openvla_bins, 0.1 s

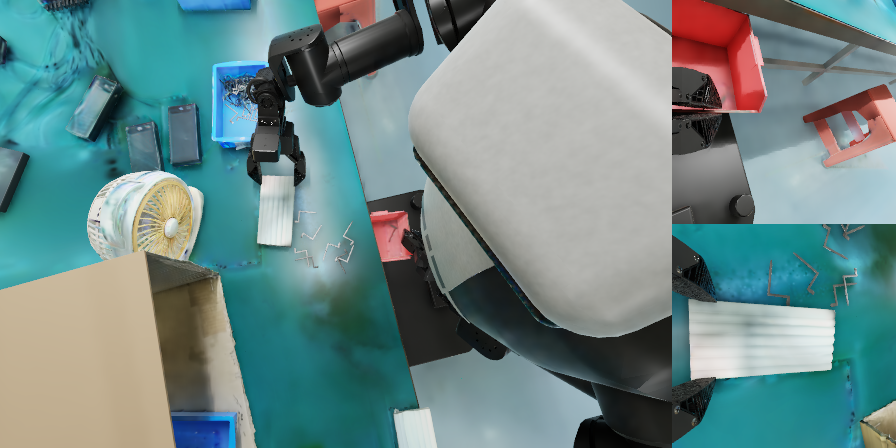R -138 -95 901, -7 64 77, -100 -4 -5, 73. L 182 21 969, -35 -52 78, 92 -2 40, 3. Camera 872, 0 -20 -98

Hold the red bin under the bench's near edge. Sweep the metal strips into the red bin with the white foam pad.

136 128 128 130 129 127 137 129 128 128 128 128 129 0
